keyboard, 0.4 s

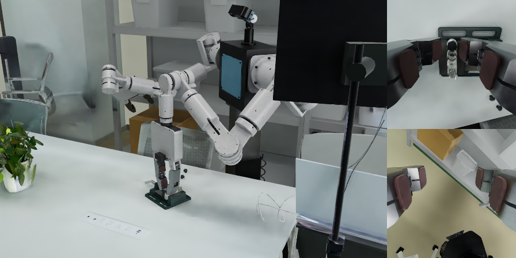R -296 704 2335, 26 62 74, 91 -41 3, 101. L -106 817 1518, 0 100 0, -61 0 79, 41. Camera 885, 0 34 94, 100 0 0

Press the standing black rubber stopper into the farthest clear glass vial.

L> d1 r5 k1 x13
